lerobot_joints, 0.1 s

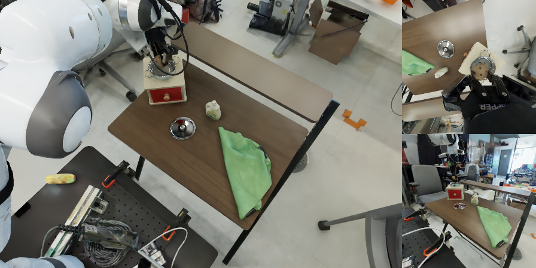R joints 11 39 14 -84 -13 122 37, 671 261 199, 1 -1 -100, 15 99 -1, 42. Camera 265 -275 915, 35 30 -89, 65 -76 0
{"j1.pos": 10.7, "j2.pos": 38.6, "j3.pos": 13.9, "j4.pos": -84.0, "j5.pos": -12.6, "j6.pos": 122.3, "j7.pos": 36.9, "grip.pos": 48}

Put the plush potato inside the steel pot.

{"j1.pos": 11.7, "j2.pos": 45.4, "j3.pos": 14.4, "j4.pos": -76.5, "j5.pos": -13.1, "j6.pos": 120.7, "j7.pos": 33.3, "grip.pos": 3}
